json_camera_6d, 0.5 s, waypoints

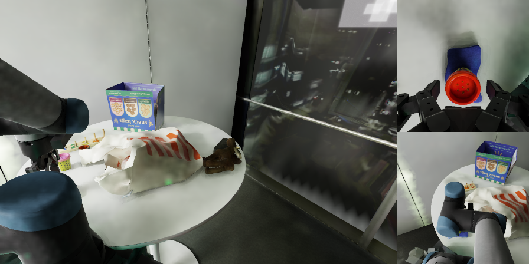R -451 149 600, -3 90 43, 26 42 -87, 70. Camera 474, 3 -90 -43
{"arm": {"position": [-0.451, 0.149, 0.600], "rotation": [0.966, -0.087, 0.245, 0.258, 0.425, -0.868], "gripper": 0.070}}

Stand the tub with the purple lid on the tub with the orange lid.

{"arm": {"position": [-0.464, 0.075, 0.603], "rotation": [0.966, -0.086, 0.245, 0.258, 0.424, -0.868], "gripper": 0.070}}
